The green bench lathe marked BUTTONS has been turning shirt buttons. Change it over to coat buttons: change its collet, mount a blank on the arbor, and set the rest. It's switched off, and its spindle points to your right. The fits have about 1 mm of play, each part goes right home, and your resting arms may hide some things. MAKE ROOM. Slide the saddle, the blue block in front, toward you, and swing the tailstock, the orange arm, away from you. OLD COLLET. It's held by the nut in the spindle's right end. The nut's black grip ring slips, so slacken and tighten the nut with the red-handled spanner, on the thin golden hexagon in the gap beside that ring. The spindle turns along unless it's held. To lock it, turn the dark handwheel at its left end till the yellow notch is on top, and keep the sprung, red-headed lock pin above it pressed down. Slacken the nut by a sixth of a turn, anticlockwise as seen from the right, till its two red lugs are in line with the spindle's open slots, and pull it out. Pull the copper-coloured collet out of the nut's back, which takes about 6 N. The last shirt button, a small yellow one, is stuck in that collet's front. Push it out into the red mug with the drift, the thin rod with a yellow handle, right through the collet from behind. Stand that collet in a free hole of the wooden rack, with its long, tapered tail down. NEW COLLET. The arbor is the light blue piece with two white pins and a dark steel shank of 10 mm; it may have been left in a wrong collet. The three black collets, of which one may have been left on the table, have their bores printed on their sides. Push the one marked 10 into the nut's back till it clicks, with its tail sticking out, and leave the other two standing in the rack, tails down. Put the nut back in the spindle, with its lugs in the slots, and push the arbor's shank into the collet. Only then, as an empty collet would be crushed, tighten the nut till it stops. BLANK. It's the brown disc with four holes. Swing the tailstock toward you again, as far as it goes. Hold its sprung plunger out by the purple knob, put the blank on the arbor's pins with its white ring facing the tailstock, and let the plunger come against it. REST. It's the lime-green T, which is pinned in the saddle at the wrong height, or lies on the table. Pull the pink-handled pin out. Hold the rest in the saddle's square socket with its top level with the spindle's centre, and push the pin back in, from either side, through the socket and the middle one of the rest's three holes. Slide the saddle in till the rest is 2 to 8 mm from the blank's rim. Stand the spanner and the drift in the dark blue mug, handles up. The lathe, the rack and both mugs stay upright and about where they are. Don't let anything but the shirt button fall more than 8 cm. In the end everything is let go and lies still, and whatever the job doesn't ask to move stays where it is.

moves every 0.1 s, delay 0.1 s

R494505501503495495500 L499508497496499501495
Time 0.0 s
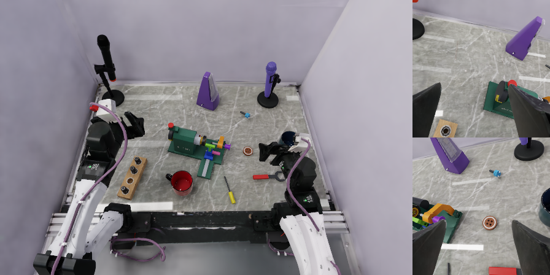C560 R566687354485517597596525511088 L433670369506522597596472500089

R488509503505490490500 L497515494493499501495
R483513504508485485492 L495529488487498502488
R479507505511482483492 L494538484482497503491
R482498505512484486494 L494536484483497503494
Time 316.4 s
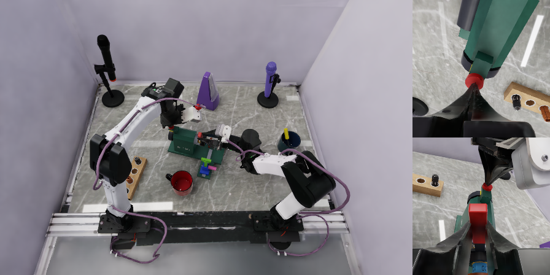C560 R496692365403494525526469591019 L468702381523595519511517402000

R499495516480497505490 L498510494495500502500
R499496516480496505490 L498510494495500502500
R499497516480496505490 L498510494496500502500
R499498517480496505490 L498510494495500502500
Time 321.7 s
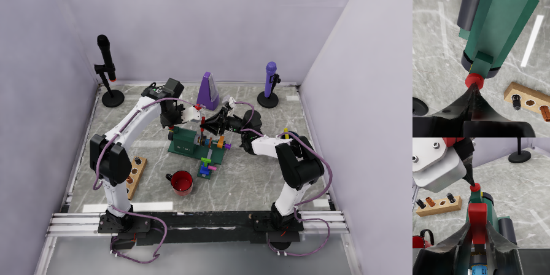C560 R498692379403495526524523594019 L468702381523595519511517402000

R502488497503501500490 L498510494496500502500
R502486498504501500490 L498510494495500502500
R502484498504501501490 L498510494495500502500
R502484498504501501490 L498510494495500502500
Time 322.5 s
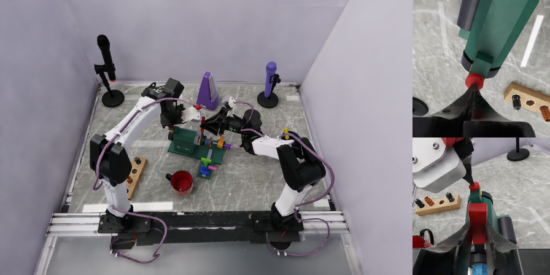C560 R498692379404497527526523594019 L468702381523595519511517402000

R501484498505500502490 L498510494495500502500
R501485498504500502490 L498510494495500502500
R501488499504500502490 L498510494495500502500
R500493499 L498510494496500502500
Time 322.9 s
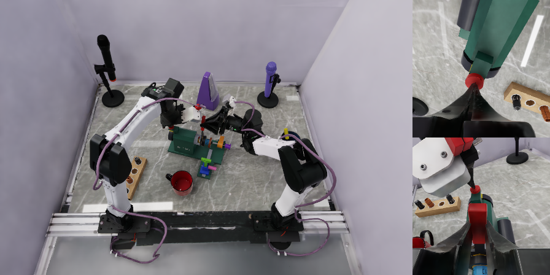C560 R498689378404496527526521594019 L468702381523595519511517402000

R500497500 L498510494495500502500
L498510494495500502500
L498510494495500502500
L498510494495500502500
L498510494496500502500
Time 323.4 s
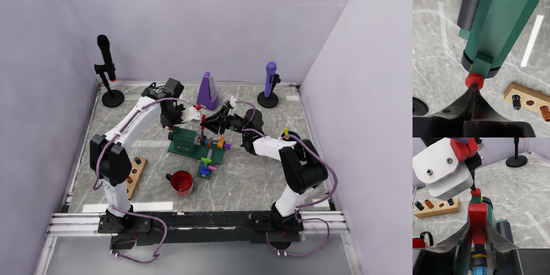C560 R499688378404495527526519595019 L468702381523595519511517402000

L498510494495500502500
L498510494495500502500
L498510494495500502500
R500502501 L498510494495500502500
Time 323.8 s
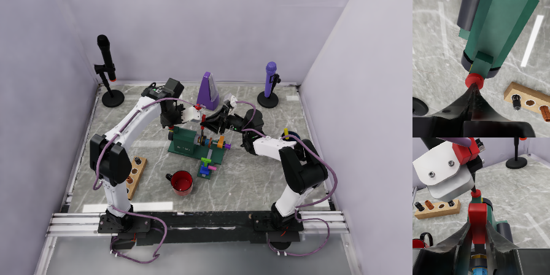C560 R498687378404494527525519595019 L468702381523595519511517402000

L498510494495500502500
L498510494495500502500
L498510494495500502500
L498510494496500502500
L498510494495500502500
L498510494495500502500
L498510495495500502500
L498507496497500501500
L499504497
L500501499499500500500
L500498500
R500496501 L495486499
R501490502 L490474498
R502483503 L493472492499502496514
R504477503 L497474486498504492507
R515468503500507499490 L510487478497507486509
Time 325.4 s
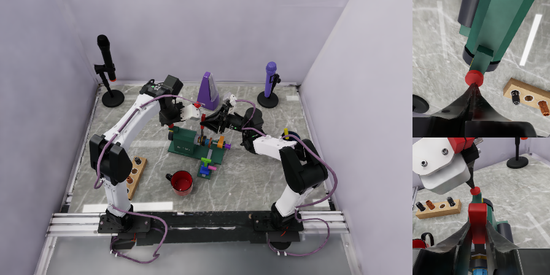C560 R498686379404495526525520595019 L467699380523596517510515402005

R526459501500513499490 L524492473498510480500
R525465500500512499490 L523490478500509481500
R531480503498517498490 L531490481502510477507
R534502506494521496490 L538491484503511474507
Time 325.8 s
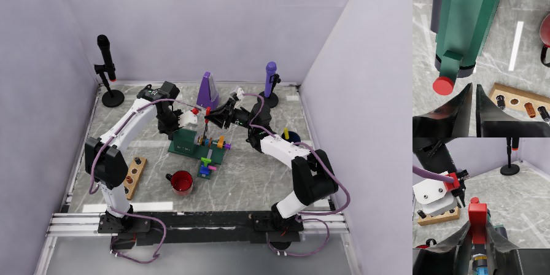C560 R503674379406493533531518593019 L469703372533594506506504400010

R527515508492519496490 L532490488504509478505
R533519506491522495490 L536488487504510476508
R536517506492523495490 L541487486505511473508
R531517504493519495490 L535487487505510477505
